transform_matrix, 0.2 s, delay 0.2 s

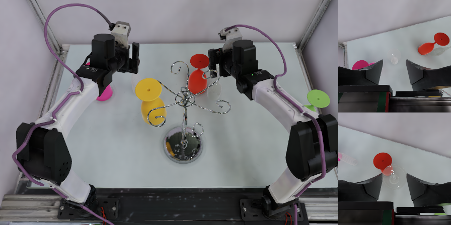R 468 -149 206, 86 28 -43, 31 -95 0, 71. L 462 177 241, 87 -24 -44, -27 -96 0, 71. Camera -178 5 941, 51 3 -86, 1 -100 -3
right matrix: 0.411 0.311 0.857 0.468 0.133 -0.951 0.281 -0.149 0.902 -0.001 -0.432 0.206; gripper: 0.071
left matrix: 0.424 -0.267 0.865 0.462 -0.121 -0.964 -0.238 0.177 0.897 -0.004 -0.441 0.241; gripper: 0.071

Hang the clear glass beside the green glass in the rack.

right matrix: 0.411 0.311 0.857 0.465 0.133 -0.951 0.281 -0.150 0.902 -0.001 -0.432 0.221; gripper: 0.030
left matrix: 0.424 -0.268 0.865 0.491 -0.122 -0.963 -0.239 0.170 0.897 -0.004 -0.442 0.210; gripper: 0.070
